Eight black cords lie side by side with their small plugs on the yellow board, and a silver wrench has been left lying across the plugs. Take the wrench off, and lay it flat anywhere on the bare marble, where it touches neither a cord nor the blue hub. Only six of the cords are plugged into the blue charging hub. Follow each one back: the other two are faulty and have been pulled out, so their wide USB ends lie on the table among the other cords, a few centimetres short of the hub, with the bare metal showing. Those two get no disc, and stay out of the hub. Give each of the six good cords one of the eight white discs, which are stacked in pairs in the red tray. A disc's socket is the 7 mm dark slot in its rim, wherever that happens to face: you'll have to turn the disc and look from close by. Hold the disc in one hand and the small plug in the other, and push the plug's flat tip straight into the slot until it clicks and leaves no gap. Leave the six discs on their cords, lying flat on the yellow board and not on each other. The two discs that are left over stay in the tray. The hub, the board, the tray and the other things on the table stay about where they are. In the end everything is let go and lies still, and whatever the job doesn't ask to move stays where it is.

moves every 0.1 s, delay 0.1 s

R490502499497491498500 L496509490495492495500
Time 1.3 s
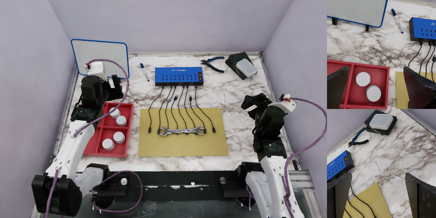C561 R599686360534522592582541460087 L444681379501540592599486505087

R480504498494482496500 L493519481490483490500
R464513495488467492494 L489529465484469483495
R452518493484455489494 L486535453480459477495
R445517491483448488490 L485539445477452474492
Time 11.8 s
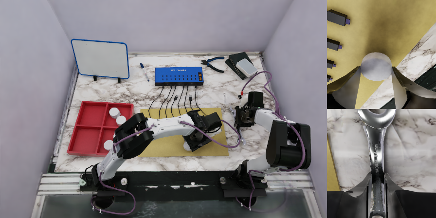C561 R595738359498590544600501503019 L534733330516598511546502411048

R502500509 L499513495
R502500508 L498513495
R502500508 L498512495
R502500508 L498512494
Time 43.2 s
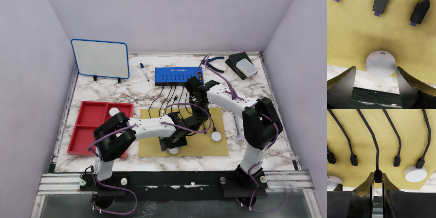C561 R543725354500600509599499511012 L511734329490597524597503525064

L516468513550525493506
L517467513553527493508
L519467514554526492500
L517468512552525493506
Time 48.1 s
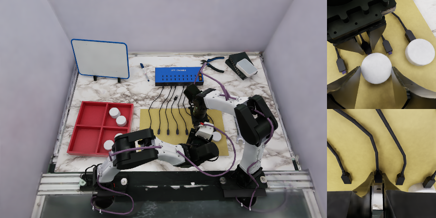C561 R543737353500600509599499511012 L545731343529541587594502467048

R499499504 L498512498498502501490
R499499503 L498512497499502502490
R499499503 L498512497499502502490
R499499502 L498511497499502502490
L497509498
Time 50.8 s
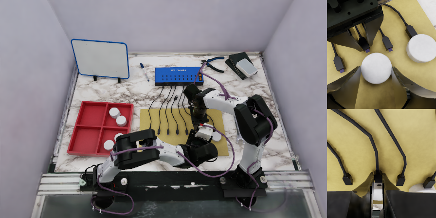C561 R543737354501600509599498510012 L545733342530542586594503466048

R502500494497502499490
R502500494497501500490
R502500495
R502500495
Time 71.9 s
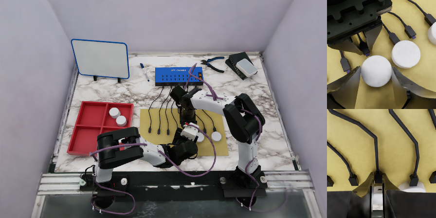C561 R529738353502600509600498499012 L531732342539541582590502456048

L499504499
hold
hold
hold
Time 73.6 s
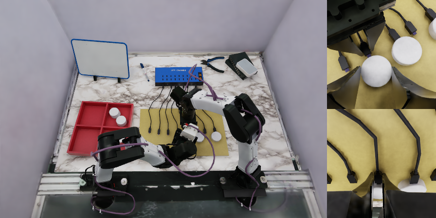C561 R530738351502600505600498499012 L531733341540542581589502455048

R500499498
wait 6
R502499492496499499490 L497503499500500502490
R504498485492499499490 L495506499500499503490
R507497476488499498490 L493503503501498503490
R509497467484498497490 L492501507502496502490
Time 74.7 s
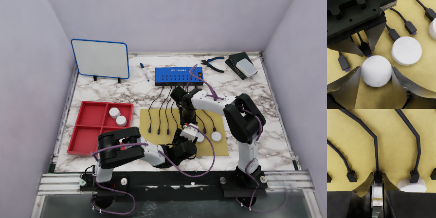C561 R530737351501600505600499499012 L531733341540543581589502454048

R511497463482498496490 L491500509503495502490
R512497458481497495490 L490499511503494502490
R512497458481497495490 L489498512503494502490
R512497458481497495490 L489498513503493502490
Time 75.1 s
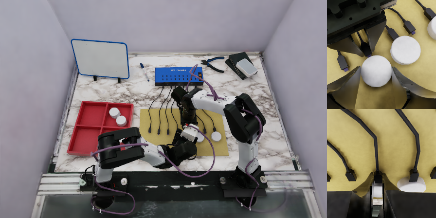C561 R530737350501600503600499498012 L531733341541542581589502454048

R512497459481497495490 L489498513503493502490
R512497459481497495490 L489499513503493502490
R509498467485498496490 L490500511502495502490
R508498474488498497490 L491501508502496502490
R506499478490498497490 L492502507501496502490
R505499482492498497490 L493503506501497502490
R504499485493498498490 L493504505500498502490
R504500486494498498490 L493504504500498502490
R503500489496499498490 L495503504
R502500492499499499490 L496502503
R501499495501499499490 L497501502500499501490
R500499498504499500490 L498500501
R499500498503499499490 L498500501
R499500497 L498501501
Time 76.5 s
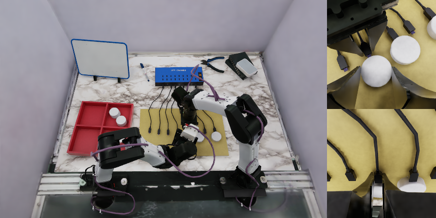C561 R530737350500600506600500498012 L531733341541543581589502454048

R498500497 L498501501
R499500496 L498500501
R499500496 L498500501
R499500496 L498500502
R499501496 L498501501
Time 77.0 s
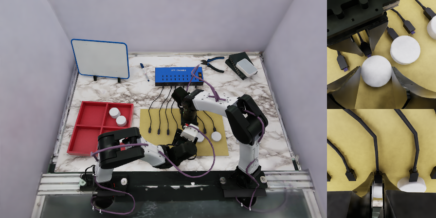C561 R530737350500600507600500498012 L531733341541543581589502454048

R499501497 L498500501
R500501497 L498501501
R500501498 L498500501
R500501498 L498500501
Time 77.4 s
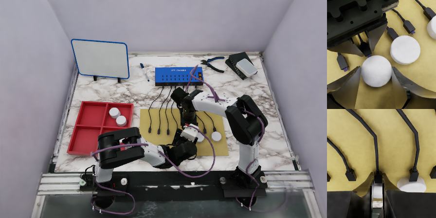C561 R530737350501600508600499499012 L531733341541543581589502454048

R500501498 L498500501
R500501498 L498500501
R500501498 L498500501
R500501498 L498500501
R500500498 L498500501
R500501498 L498500501
R500501498 L498500501
R500500498 L498500501
R500500498
R500500498
R500500498
R500501498
R500500498
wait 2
R502503493496499499490 L497503500
R504505489493499498490 L495506500500500503490
R507504478488499497490 L493504504501498502490
R510504467483499496490 L491501509502496502490
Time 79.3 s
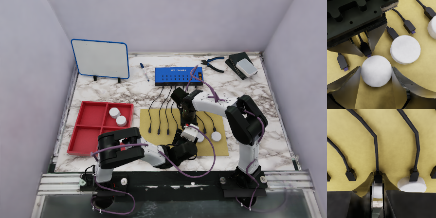C561 R530737350501600508600499499012 L531733341540543581589503454048

R512503460480499495490 L490499512503494501490
R515501456479498493490 L488497515504493501490
R516501455479498493490 L488496516504493501490
R516501453478498493490 L488496517504492501490
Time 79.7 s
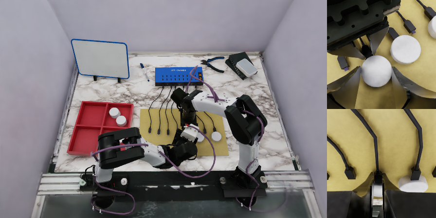C561 R530737349501600505600499499012 L531733341540543581589503454048

R516501454478498493490 L488496517504492501490
R516501454478498493490 L488496517504492501490
R513500463483498495490 L490498513503494501490
R510500471486499496490 L491500510502496501490
R508499476489499497490 L492501508501497501490
R506499481491499498490 L493502506
R506499482492499498490 L494503506501498501490
R505499486494499498490 L495502505
R504499488496500498490 L496502504
R503499491497500499490 L497501504500499500490
R502499495499500499490 L498501503
R502499497501500499490 L498500502
R501499500502500499490 L499500501500500500490
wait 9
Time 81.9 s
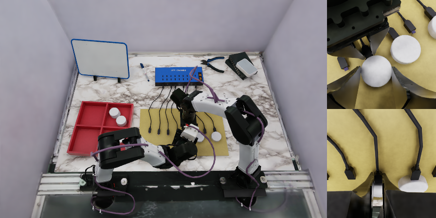C561 R530737349501600507600499499012 L531733341540543581589503454048

hold
R499499507503501501490 L505494500501501496490
R498498516507502501490 L511488499501502493490
R498498515507502501514 L511488499501502493514
R498498515507501501513 L511488499501502493510
R497498515506501502513 L510488499501502493508
R495497519508502503500 L511488498501502493500
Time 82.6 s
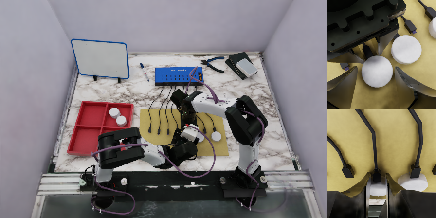C561 R530737347502600505600498499023 L531733341540543581589503455058

R494497523509502503500 L511489498501502493500
R494497524509502503500 L511489498501502493500
R495497523509502503500 L510490498500502494500
R496486529509502503500 L509480495500502495500
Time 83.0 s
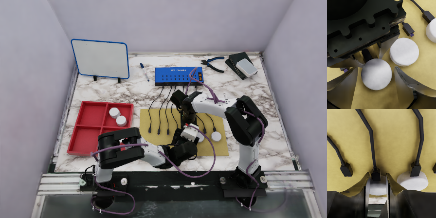C561 R530737346502600504600498500024 L532732341541541582589501455058

R497476533510502503500 L507469493500502496500
R500470532508502503500 L505462490500502496500
R505469525506500502500 L502462487499503498500
R510473514503499500500 L472474491497502503500
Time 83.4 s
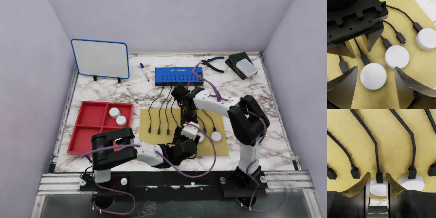C561 R529733353499599512600501496024 L533724340544537582589496454058

R513477508501498498500 L441486497496500508500
R512479510502498498500 L414499502488495509500
R509478516504498499500 L400510505482491510500
R504482515513497501505 L405516510470481507500
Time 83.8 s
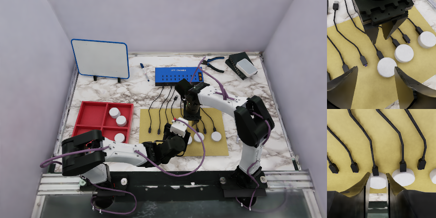C561 R533727355500599512600501495024 L519713340543538582589493456058

R498486513521496502505 L409522510459473505500
R497485502535495503516 L412528512452468505500
R496484492545494504513 L414526512450467503500
R498484481551493505523 L414523509449466501500
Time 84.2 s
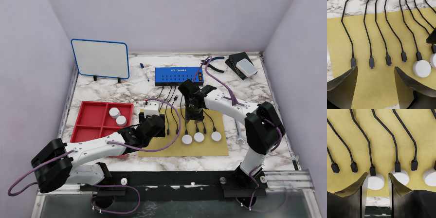C561 R535723355498595530600503498036 L492712351521560577598482487058

R498480481554495507514 L413522505449465500500
R500482481554496508523 L417521507450465499504
R501484479552497508514 L421519508452466498500
R502490480544497507518 L436523506462474497500
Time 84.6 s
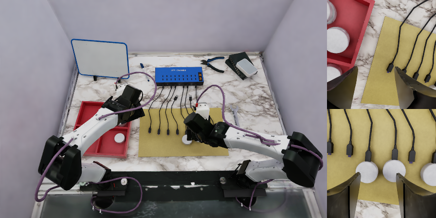C561 R537722340487572568599504515062 L463714363495586551592484535059

R502493481537497506509 L450527504472481497500
R502497488526498504509 L472530490480491498500
R502502491517498501500 L486528484484497499500
R501499499510501501500 L496517485489501500500
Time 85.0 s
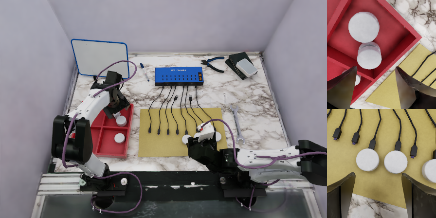C561 R538724331476548584596500528077 L447721368488595529581492559061

R500497502507502501500 L498513485491502500500
R499497504505502500500 L498512485491501500500
R500498504504502500500 L498512485491501500500
R500499503503502500500 L498512485491501500500
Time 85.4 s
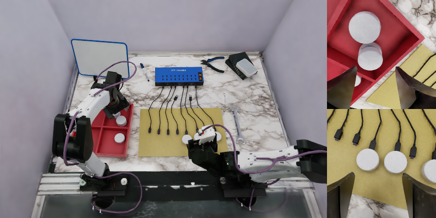C561 R538724330475544586596500528078 L447721368488595528581493559061

R500500503503502499500 L498512485491501500500
R501501502503501499500 L498511486492501500500
L498508487493501500500
L499504491495501500500
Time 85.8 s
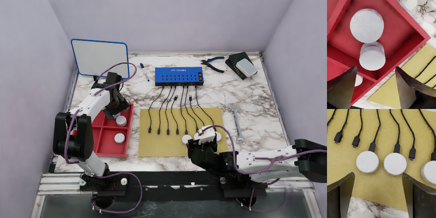C561 R538724331476542588596499526078 L446724366488596524581495559061

L500501495
hold
hold
L500499502
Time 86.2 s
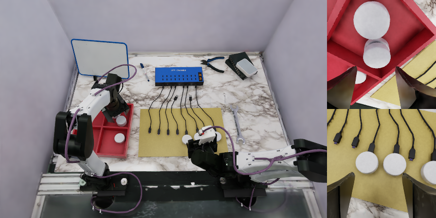C561 R539723331477541588597499526078 L446724364489597520581498558061

L500499502
L500499502
L500499502
L500499502
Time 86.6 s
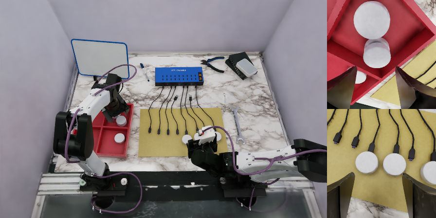C561 R539723331477541588596499526078 L446724363489597520581498558061

L500499502
L500499502
L500499502
L500499502
L500499502
L500499502
L500499502
L500499502
L501502504
L502506506
L501514506498499500500
L501520505496500500500
L501518504497500500500
L501511503498500500500
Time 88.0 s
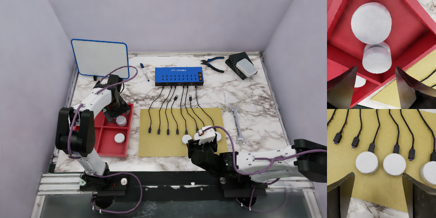C561 R539723331477541588596499526078 L446729364488598515581501558061

L501503504
L501500503
L501500503
L501500503
L501500503
L501500503
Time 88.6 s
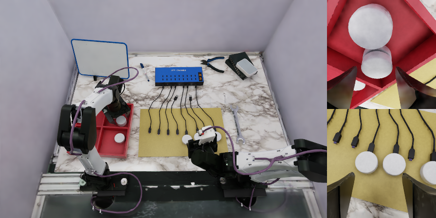C561 R539723331477541588596499526078 L446731364488598514581502558061

L501500502
L501500502
hold
hold
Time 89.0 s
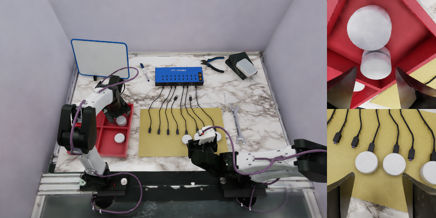C561 R539723331477541588596499526078 L446731364488598515581501558061

hold
L500499501501499500475
L500499501501499500475
L500499500501499500481
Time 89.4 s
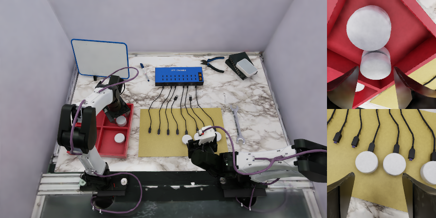C561 R539724331476541588596499526078 L446731364488598515581501558050

L500499500500500500491
L500499500500500500491
L500499500500500500491
L500487499
L500475498500502500490
L507461494501513500490
L514451490501524500490
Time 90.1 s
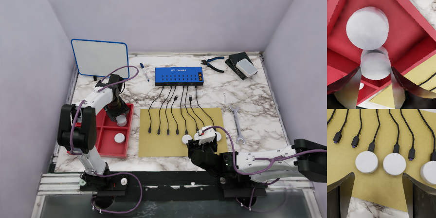C561 R539724331476541588596499526078 L447729365488598515582501558045

L526463475501546501490
L535479464499564502490
L540495453497575503490
L539505448496578504490
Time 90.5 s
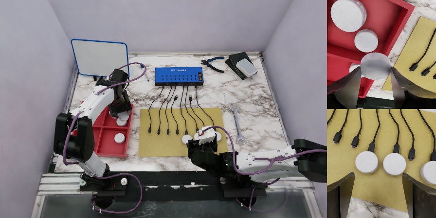C561 R539724331476541588596499526078 L455718362496597523598499522045

L538506452497577504490
L539503458500575502490
L546509458501568500490
L551517454502561499490
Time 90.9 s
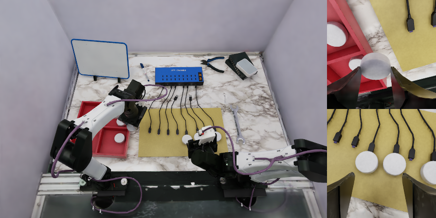C561 R539724331476541588596499526078 L468719349508598519587502451045

L552526450500553500490
L550530451499546500490
L541526460499537499490
L533525466499529500490
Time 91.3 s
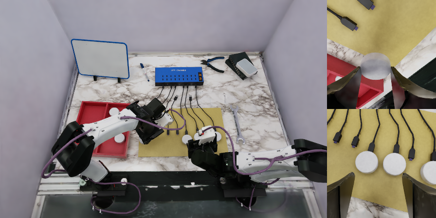C561 R539724331476541588596499526078 L484725334516598512549502413045

L521521475498520500490
L514516482499514500490
L506516489499508500490
L502519492499505500490
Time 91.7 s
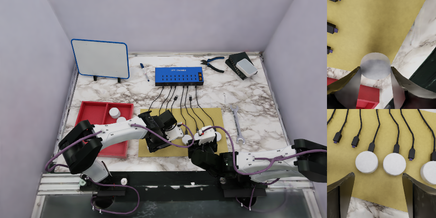C561 R539724331476541588596499526078 L492729327519598508531502405045

L497520493498503501490
L496519493497503502490
L496514494498503501490
L496511494498502501490
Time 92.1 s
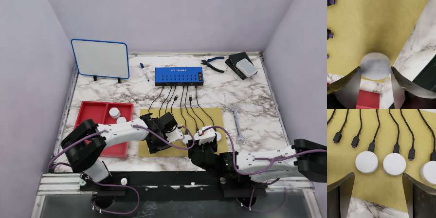C561 R539724331476541588596499526078 L492733327518598508530502404045

L496509494498502501520
L496508493498502501520
L496508493498502501517
L496508493498502501500
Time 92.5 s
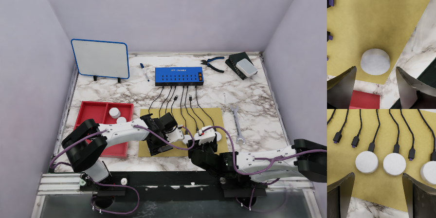C561 R539724331476541588596499526078 L492733327519598508529502404063

L496507494497502502500
L498504496
L500502497
L497488496499498501500
